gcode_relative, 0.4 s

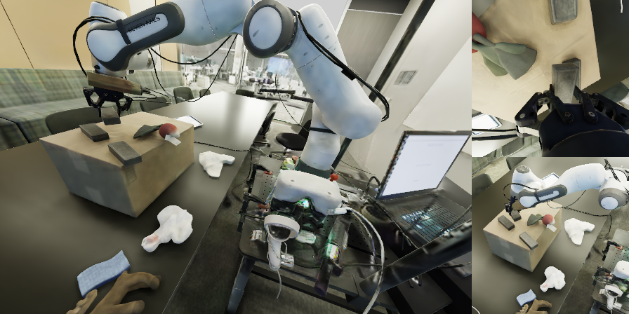R 821 133 345, 29 5 -96, 53 83 20, 53. Camera 196 563 595, 17 -83 -53, -95 -29 15

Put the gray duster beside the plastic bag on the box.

G91 G1 X-4.9 Y-21.3 Z-38.9 A0.0 B0.0 C0.0 S13.6
